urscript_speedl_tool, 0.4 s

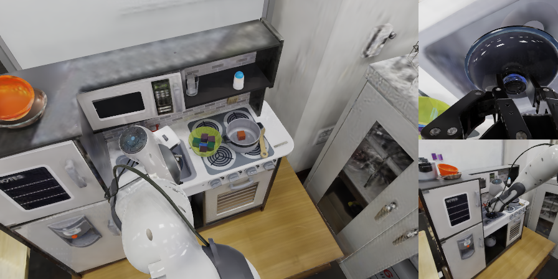R -162 847 557, 5 91 42, -99 0 12, 30. Camera 867, -1 79 61, 100 1 0

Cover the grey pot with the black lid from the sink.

speedl(in_tool([-0.038, -0.079, -0.162, -0.02, 0.00, -0.03]), a=5)
rq_move(255)
